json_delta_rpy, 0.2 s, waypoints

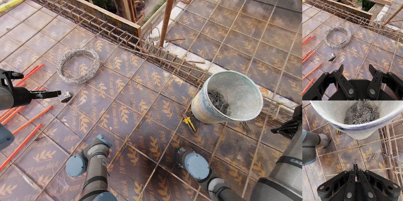R 180 -748 302, -11 17 -98, 67 -71 -20, 3. L 376 397 426, 48 -1 -88, -3 -100 0, 87. Camera 178 -109 886, 30 2 -95, -1 -100 -3

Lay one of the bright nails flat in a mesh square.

{"right": {"position": {"x": 23.6, "y": 53.9, "z": 70.0}, "rotation": {"roll": -8.8, "pitch": 0.5, "yaw": -12.4}, "grip": 0.00}, "left": {"grip": 1.00}}
